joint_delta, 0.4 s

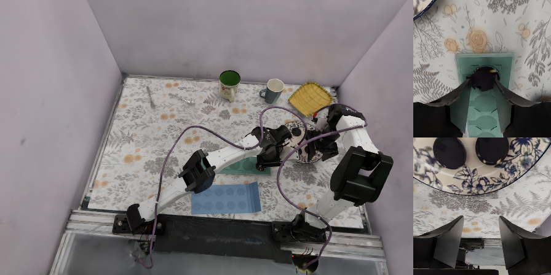R joints -16 104 78 -63 -1 -16, 284 -395 83, 2 0 -100, 0 -100 0, 52. L joints -61 154 148 -64 11 29, 270 -191 34, 1 -40 -92, -100 1 -1, 35. Camera -100 44 937, 47 2 -88, 4 -100 0

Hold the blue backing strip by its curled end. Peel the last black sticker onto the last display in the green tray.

R500500500500500500501 L495510509485493492490
